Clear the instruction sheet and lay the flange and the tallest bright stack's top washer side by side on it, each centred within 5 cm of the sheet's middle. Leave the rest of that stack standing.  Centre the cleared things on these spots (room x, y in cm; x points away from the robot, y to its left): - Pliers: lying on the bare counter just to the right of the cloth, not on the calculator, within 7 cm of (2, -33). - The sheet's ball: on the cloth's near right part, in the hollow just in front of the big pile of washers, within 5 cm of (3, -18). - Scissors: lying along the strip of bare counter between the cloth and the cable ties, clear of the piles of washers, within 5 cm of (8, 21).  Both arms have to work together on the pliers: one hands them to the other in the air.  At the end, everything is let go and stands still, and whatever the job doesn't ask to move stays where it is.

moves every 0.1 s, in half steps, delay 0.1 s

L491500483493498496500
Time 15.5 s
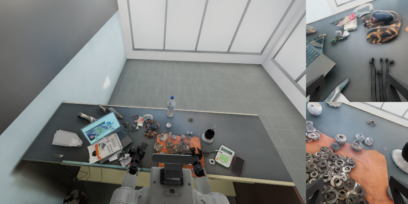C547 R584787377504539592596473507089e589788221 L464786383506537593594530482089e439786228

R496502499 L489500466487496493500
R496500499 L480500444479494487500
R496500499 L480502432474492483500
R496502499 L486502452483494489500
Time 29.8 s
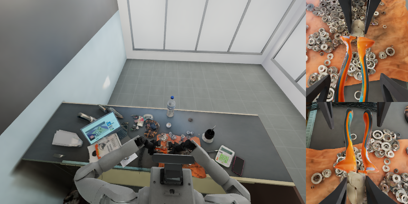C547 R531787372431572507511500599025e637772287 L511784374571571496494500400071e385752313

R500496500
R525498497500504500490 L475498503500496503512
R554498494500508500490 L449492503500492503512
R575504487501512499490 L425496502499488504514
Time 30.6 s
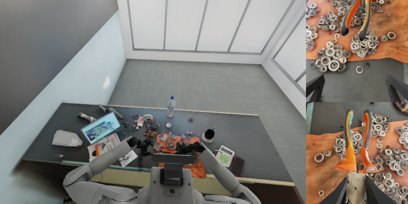C547 R548786370431571514520500598025e646766274 L495783375569572502503500400089e375742303

R556510477499510499490 L443502492500490500500
R573512469499512499490 L424508486500488503500
R551520474497508497490 L441514489497492506500
R545518472499508499490e531462452 L446510489499492504500
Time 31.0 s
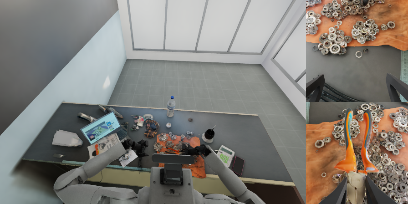C547 R559786367432571519527499596025e652761264 L484783373568573506509500400089e368733297

R554510472500510500490e532454445 L445504490499490501500
R575510467499512499490 L422508485499490504500
R552518476496510496490 L443510489499494504500
R551518469496508499490e518464448 L446508492499492504500
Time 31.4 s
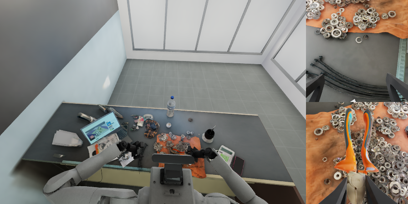C547 R570787363434571525534499594025e657754254 L472784371566575510515500401089e362720290

R551512472497508500490 L442506490499490501500
R548510477499508499490 L452506489497492503500
R548516474497508497490 L442508490499492504500
R531514477497506500490 L470504496
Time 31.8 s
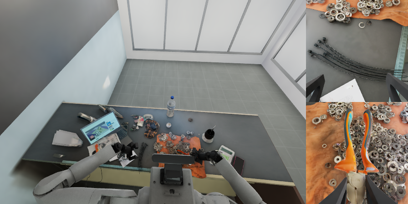C547 R577788360435571528538499592025e659749247 L464785370565574513520500402089e359711287

R516510484 L479504493
R525508486500504500490 L465506493499496504500
R527504487500504500490 L472504494
R542510480499508499490 L448506493499492504500
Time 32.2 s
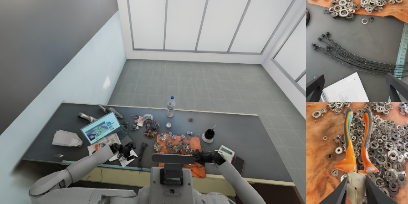C547 R583788357436571530541499591025e659747241 L460785369565575515522500403089e358705285

R528516477496506501490 L466502497499494501500
R547514476497510500490 L450506490499492501500
R531510486499506501490 L465506493
R545510480499508501490 L448508490499492504500
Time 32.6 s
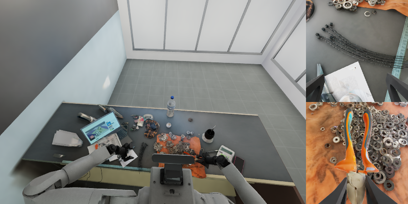C547 R592789354438571533546499589025e658745232 L452785368564575518527500404089e357695282

R556514474499510501490 L435504495499490504500
R573514469499514499490e459516428 L421504492499488504500
R544520473496510499490e459528451 L441506495500492506500e503438497
R542518474497512503490 L458502497500494503500e504452501
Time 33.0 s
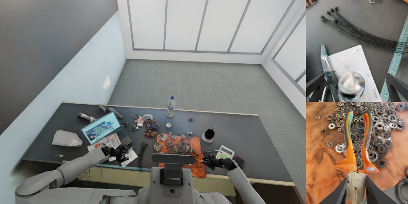C547 R601790351440571537551499586025e654745224 L441786367561576521532500405089e357686280

R554508477500512503490 L465504493499494501500
R576510474500514500490 L458512483496494501500
R547518479497510500490e452536466 L469506492
R541516476496508501490e442548471 L486500500
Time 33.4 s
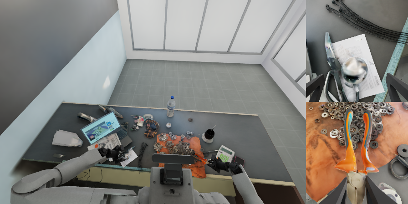C547 R612791347443571541557499582025e648748216 L435787365560577522535499406089e358678280

R552506481500514503490
R575504481503516500490
R554510486500510497490e459530485
R544514479497508500490e450540487
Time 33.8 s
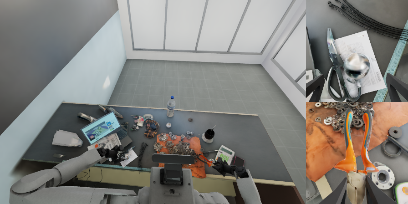C547 R624792342447572544563499578025e638754210 L433787366560577523536500407089e358677280

R544508484500512503490
R554504486501512501490
R551508486499510499490e467526496
R530508487500506500490e462536502
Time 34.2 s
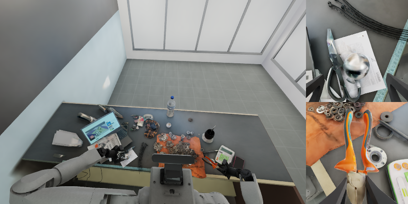C547 R631793339448571547567499574025e632758208 L433787366560577523536500407089e358677280

R520506491500506503490
R520502497501506501490
R524502496e477524509
R521502496e472530511
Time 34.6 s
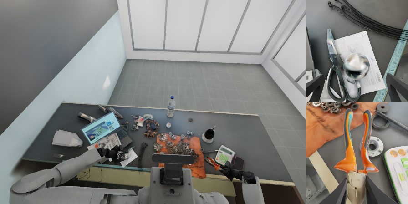C547 R635794337449571549569500572025e628762208 L433787366560577523536500407089e358677280

R514502497501504501490
R516502499
R518502496500504500490
R516504496e482520510
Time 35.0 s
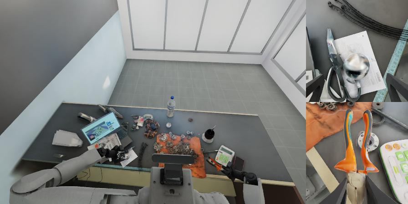C547 R638794336450571550571500571025e624766209 L433787366560577523536500407089e358677280

R508504497e482520510
R503500503
hold
hold
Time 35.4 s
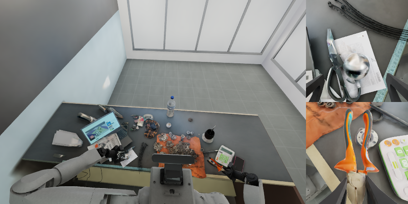C547 R639795335450571550571501570025e622768210 L433787366560577523536500407089e358678280

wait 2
R503502503499488499490 L504516501500500500494
R506506503500472500490 L513534501500500500494
R510506504500464500490 L523556503500500500489
R514504506500468497490 L528566503500500500493
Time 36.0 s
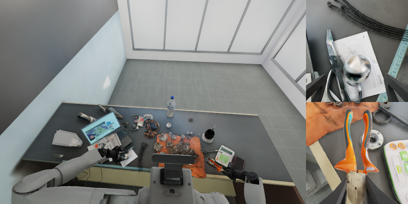C547 R640796335443570542560500580025e627766212 L435791367560577523536501407080e357683280

R509502506499478499490 L525552503
R504504504500472500490e555466521 L523542503
R506508503500468500490e565456525 L516536507
R511506500499476499490 L507526507
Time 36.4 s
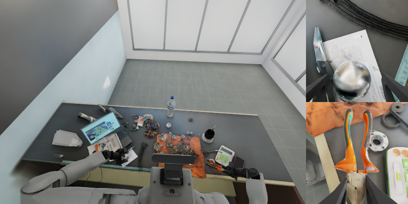C547 R640796336437570533545499589025e635763217 L439800367560577523535500406076e357693282

R511504497497476497490 L507514501
R506510497497468500490e558454529 L500504500
R504512499497460500490e574438539
R513506504499458499490e579430548
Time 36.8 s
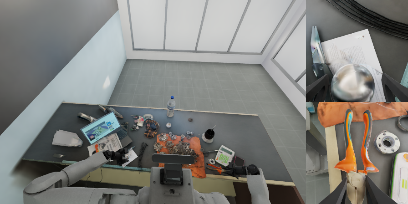C547 R640799335431570517523500597025e646755222 L440802367560576523536500407076e357697282

R517510503500474497490
R513516501497488497490
R506522497e521472504
R504520499e523468506
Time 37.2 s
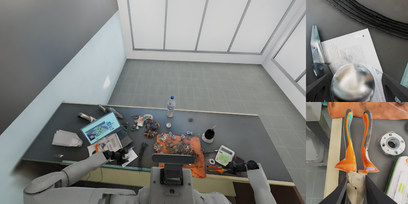C547 R642800336430571508511500599025e653748227 L440802367560577523536500407076e357697282

R506516497
R506516497500498500490
R503516500
R504508501e510488504
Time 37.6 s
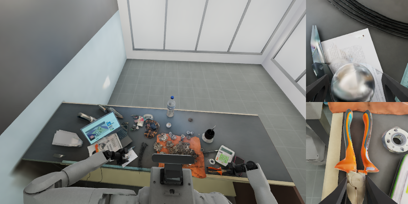C547 R643804335430571507510500600025e656745228 L440802367560577523536500407076e357697282

Re510486504
R504500501
hold
R500502497
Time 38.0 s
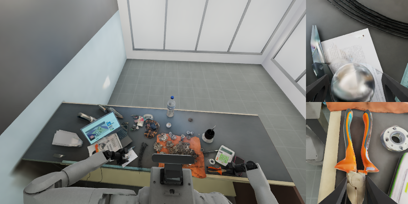C547 R643804336430571507510500599025e657744229 L440802367560577523536500407076e357697282

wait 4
R500500500499500499518 L500500503500500500492
R500500500499500499518 L499500504500498500492
R503484500500500500517 L499500504499500499460
R503468497 L499500501500500500460
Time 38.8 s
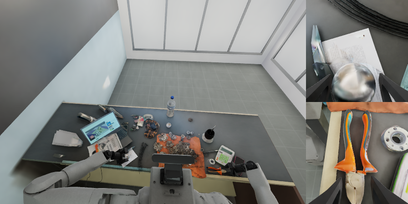C547 R643803336430571507510500599040e657743228 L440802367560577523536500407062e357697282

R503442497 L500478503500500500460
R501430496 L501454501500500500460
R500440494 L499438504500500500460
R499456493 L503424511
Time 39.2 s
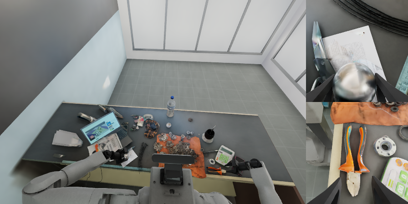C547 R645791337430571509511499599041e658741227 L438800366558579522537498407055e357694282

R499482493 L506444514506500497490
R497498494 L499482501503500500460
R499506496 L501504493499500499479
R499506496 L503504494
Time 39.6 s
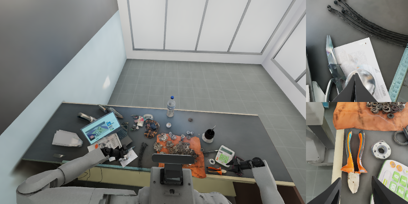C547 R645786337430571509511498599041e658740227 L439791369559577524536501407000e357687281

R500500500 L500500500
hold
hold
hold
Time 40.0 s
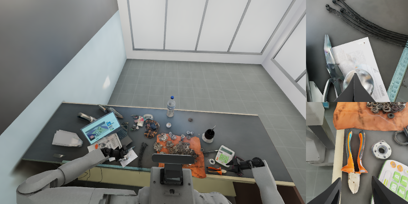C547 R645786336430571508511499599041e658740227 L439791368559577523536501407000e357687281

L500500500500500500540
L500502500499500501540
L499502499499500501540
L501500499500500500540
L500502497500500500536
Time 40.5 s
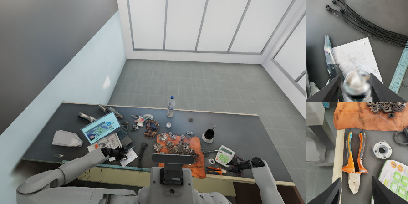C547 R645786336430571508511499599041e658740227 L439791368559577523536500407049e357687281

L500500500500500500522
L500500500500500500507
hold
hold
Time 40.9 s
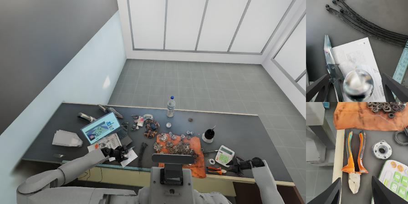C547 R645786336430571508511499599041e658740227 L439791368559577523536500407076e357687281

hold
L489516492
L480528486
L476536482
L484520490
L496516499
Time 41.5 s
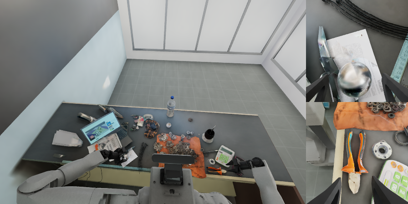C547 R645786336430571508511499599041e658740227 L437796365560577522536499407076e357688281

L504516504
L506520503
L508518500
L504516501
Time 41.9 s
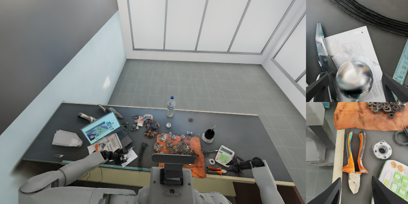C547 R645786336430571508511499599041e658740227 L437799365560577523536500407076e357690281

L503516503
L504518501
L504514501
L501508501
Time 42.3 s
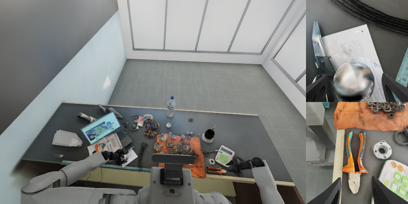C547 R645786336430571508511499599041e658740227 L438801366560577523536500407076e357693281

hold
hold
hold
L500502500501500501460
L500502500501500501460
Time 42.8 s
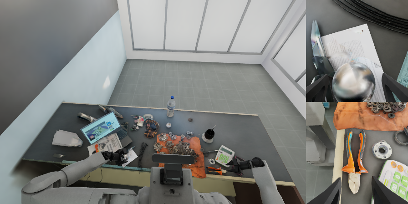C547 R645786336430571508511499599041e658740227 L438802366560577523536500407070e357694281

L501500499500500500460
L500500500500500500460
L501500499500500500460
L500500500500500500460
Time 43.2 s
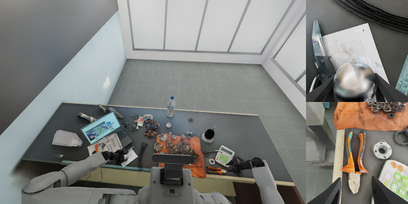C547 R645786336430571508511499599041e658740227 L438802366559577524536501407054e357694281

L500478500
L500454500
L499438501
L501424510
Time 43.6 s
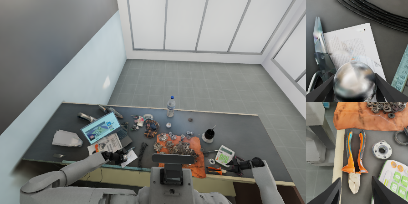C547 R645786336430571508511499599041e658740227 L437800364558579522537499407054e357691281

L506442517506502497490
L507464516506502497490
L506482511
L509486508
